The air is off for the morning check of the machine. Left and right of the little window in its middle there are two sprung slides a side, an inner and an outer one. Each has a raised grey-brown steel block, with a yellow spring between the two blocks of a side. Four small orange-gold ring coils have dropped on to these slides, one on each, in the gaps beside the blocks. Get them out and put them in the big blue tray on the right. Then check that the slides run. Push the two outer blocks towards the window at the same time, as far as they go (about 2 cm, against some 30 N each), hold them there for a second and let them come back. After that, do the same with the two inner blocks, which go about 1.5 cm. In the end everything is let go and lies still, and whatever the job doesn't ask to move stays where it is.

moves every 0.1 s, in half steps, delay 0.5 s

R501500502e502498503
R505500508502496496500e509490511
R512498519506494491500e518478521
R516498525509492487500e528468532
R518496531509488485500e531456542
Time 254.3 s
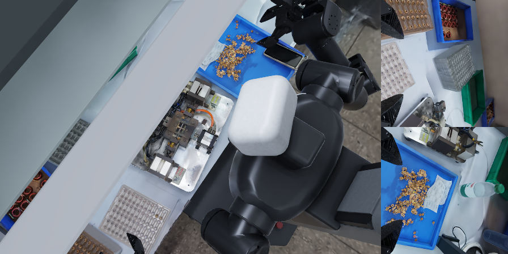C577 R560763403445583509520503598092e632739337 L434761219454558567582499557093e544742188

R516494537510484482500e534444554
R514492544512482478500e533432562
R506490543514478477500e530422569
R495488544512474478500e521412574
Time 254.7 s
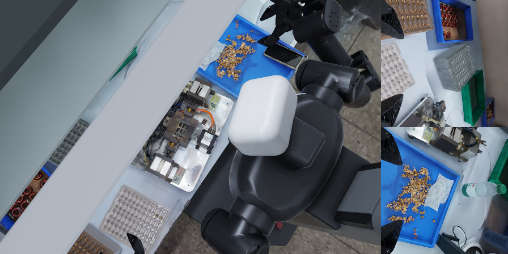C577 R561763405448585509517500599092e634736340 L434761219454558567582499557093e544742188

R483486540512472478500e510406579
R469486534512470478500e496400583
R451490524510468479500e481398586
R435496513508466483500e462400586
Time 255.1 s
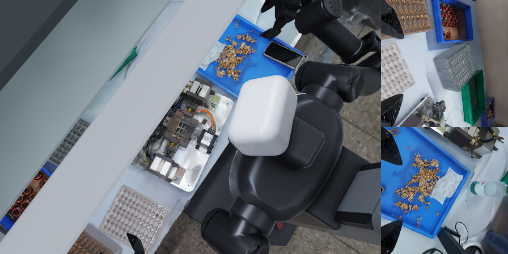C577 R563762412458590510504491599092e640724351 L434761219454558567582499557093e544742188

R420504497505464485500e444404583
R409512480503464486500e426410581
R396522460500464488500e408422575
R389532438494464490500e394434568
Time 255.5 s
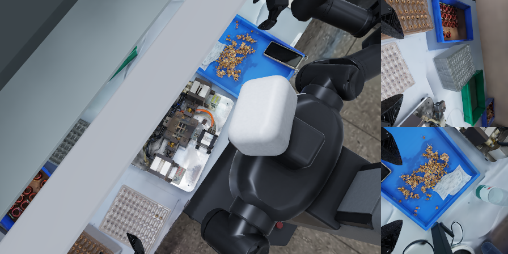C577 R557759419469595510482484597092e641705367 L434761219454558567582499557093e544742188

R388540417490466492500e383448558
R388548396490468495500e377462545
R397552379485470495500e372476534
R405556362483472496500e373490524
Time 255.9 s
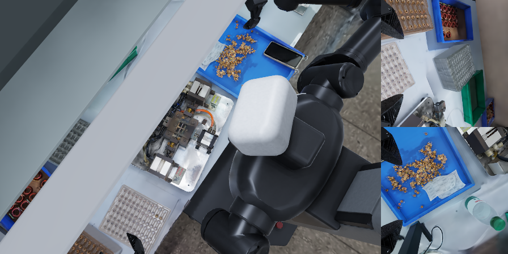C577 R539760417476597506456484588092e629687383 L434761219454558567582499557093e544742188

R413554356482476497500e375502513
R427552345479478497500e381510503
R439546349480482498500e392516495
R453540355482486497500e403522489
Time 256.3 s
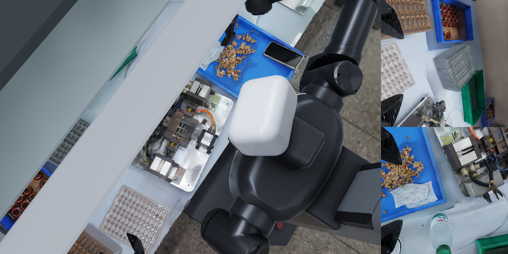C577 R516768398480598494436492576092e605677394 L434761219454558567582499557093e544742188

R463534367483488496500e415524485
R471526381485490498500e430524483
R480518401487494499500e447520484
R487512428490496499500e462514489
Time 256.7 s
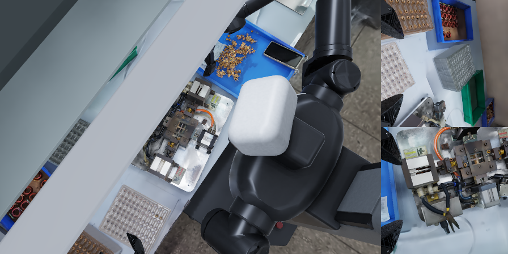C577 R500778368484596477424503565092e581677396 L434761219454558567582499557093e544742188

R492506458493498500500e479508492
R496504486e491504496
hold
hold
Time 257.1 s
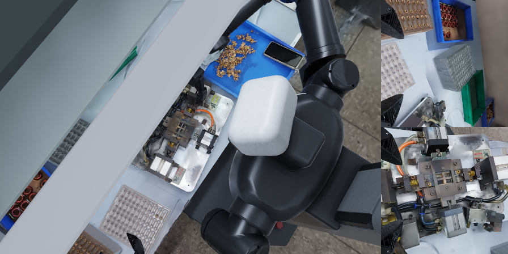C577 R493785343488593465420511559092e565681394 L434761219454558567582499557093e544742188

hold
hold
R501504497504502500460
R500506496508504497460
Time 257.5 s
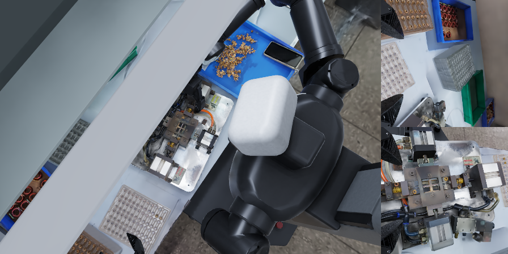C577 R491786335489592461419514557092e561682392 L434761219454558567582499557093e544742188

R499508487515506493460
R493512485520508490460
R491512482521508492460
R491512487520510494468
R495510484517510494482
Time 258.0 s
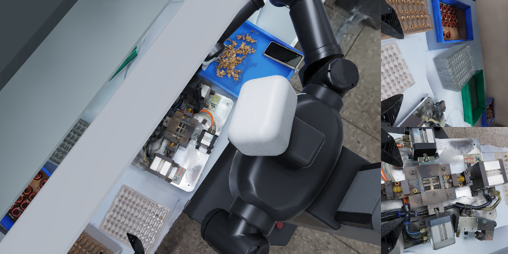C577 R491787336489593464420513559079e559682392 L434761219454558567582499557093e544742188

R494510487517510494493
R492510488516508495500
R495508489511506495500
R497506492508504497500
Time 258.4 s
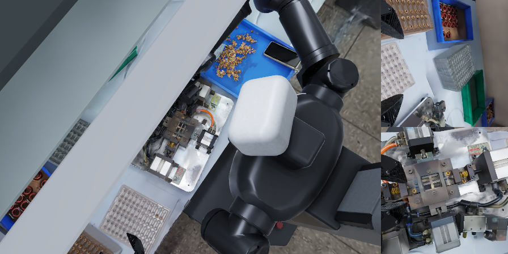C577 R491790333493597478425509565026e549683387 L434761219454558567582499557093e544742188

R498502497506502498500
hold
hold
hold
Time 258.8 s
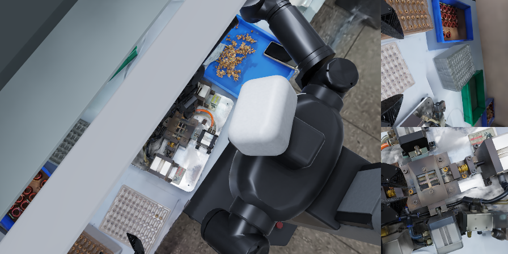C577 R490792331496599490430504571014e540686381 L434761219454558567582499557093e544742188

hold
hold
hold
R497508499
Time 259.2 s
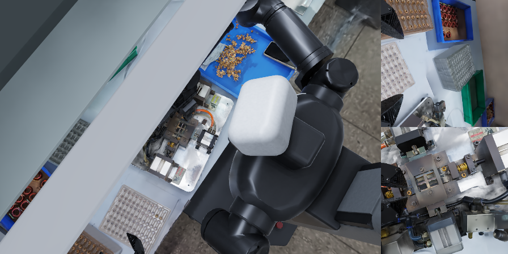C577 R490793330497600494431503572014e537687378 L434761219454558567582499557093e544742188

R497516499
R499522498
R503524498
R502520496
R502516496
R502512496
R503508498
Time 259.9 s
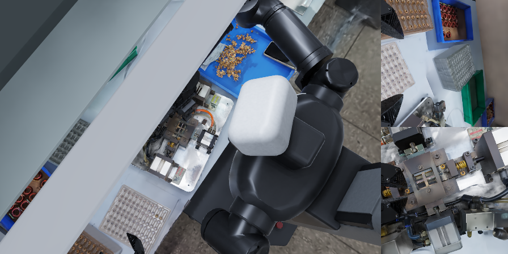C577 R489794331497600494431502572014e537687378 L434761219454558567582499557093e544742188

R503506498
R502504499
R502504499499500498486
R502504499499500498486
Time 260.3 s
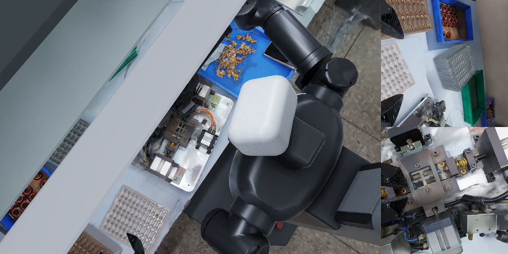C577 R489797330497600494431502572014e537689377 L434761219454558567582499557093e544742188

R503502498500500500491
R503502498500500500493
R502502499500500500493
R503502501500500500493
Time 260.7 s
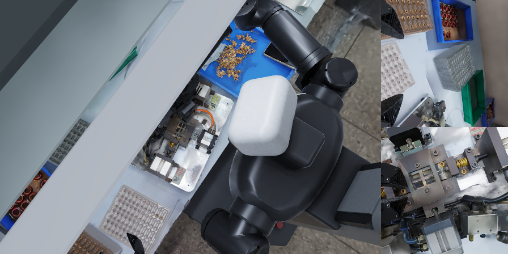C577 R489798330497600494431502572011e537690377 L434761219454558567582499557093e544742188

R503498501
R503494501
R503480501
R500468504
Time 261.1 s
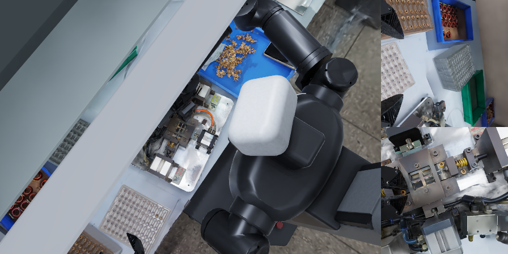C577 R489798330497600494431502572007e537690377 L434761219454558567582499557093e544742188

R492462505
R492462505
R493476504
R494488502
R497494502
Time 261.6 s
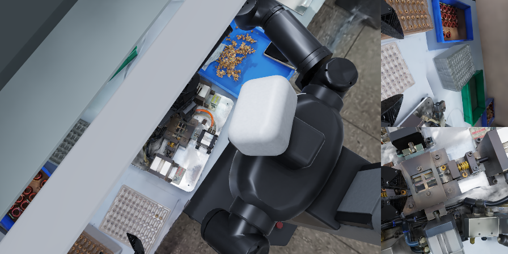C577 R491796330498600493431503572007e537689378 L434761219454558567582499557093e544742188

R497494502
R495496503
R494496502
R496496500
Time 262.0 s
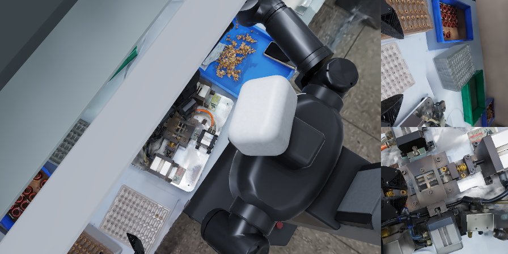C577 R490792330497600494431503572007e537686378 L434761219454558567582499557093e544742188

R497496502
hold
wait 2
R504490507
R510478515
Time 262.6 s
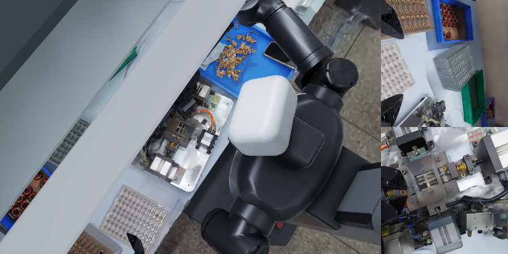C577 R490791331497600494431502572007e537686378 L434761219454558567582499557093e544742188

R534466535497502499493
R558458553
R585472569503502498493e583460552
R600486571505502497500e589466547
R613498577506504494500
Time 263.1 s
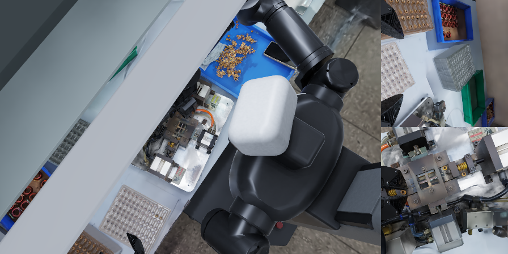C577 R490790332497600494431502572007e539684380 L434761219454558567582499557093e544742188

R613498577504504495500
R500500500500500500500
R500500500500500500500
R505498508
